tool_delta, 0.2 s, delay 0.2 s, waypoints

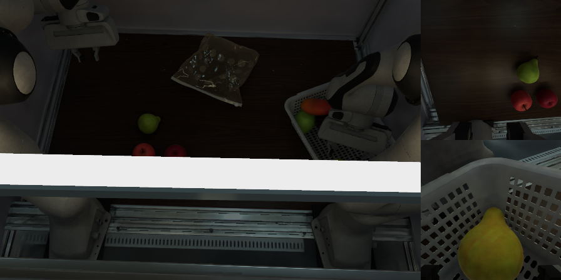R 449 1073 489, -18 73 -66, -90 15 40, 76. L -338 877 708, 11 88 -46, 99 -12 1, 27. Camera 1150, 2 89 45, 100 -2 0

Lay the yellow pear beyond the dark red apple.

R501502533501499499502 L500499499500501500501
